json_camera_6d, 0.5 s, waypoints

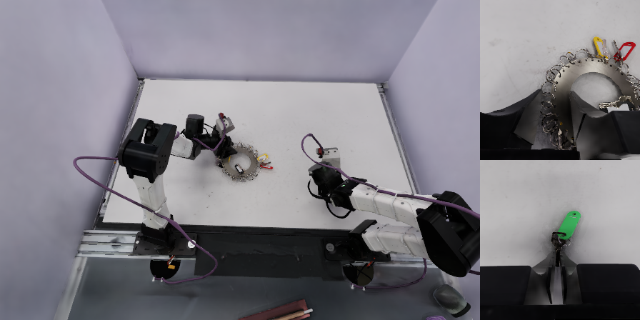R 316 87 928, 26 -23 94, 96 -5 -27, 9. L -28 -52 1015, 85 -9 52, 41 73 -54, 43. Camera 880, -2 -51 -86
{"right": {"position": [0.316, 0.087, 0.928], "rotation": [-0.115, -0.971, -0.209, 0.960, -0.054, -0.275], "gripper": 0.009}, "left": {"position": [-0.028, -0.052, 1.015], "rotation": [0.329, -0.675, -0.660, 0.408, 0.733, -0.545], "gripper": 0.043}}

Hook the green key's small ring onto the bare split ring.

{"right": {"position": [0.238, 0.072, 0.888], "rotation": [-0.166, -0.916, -0.366, 0.986, -0.155, -0.061], "gripper": 0.000}, "left": {"position": [-0.029, -0.051, 1.018], "rotation": [0.341, -0.678, -0.652, 0.417, 0.730, -0.541], "gripper": 0.032}}
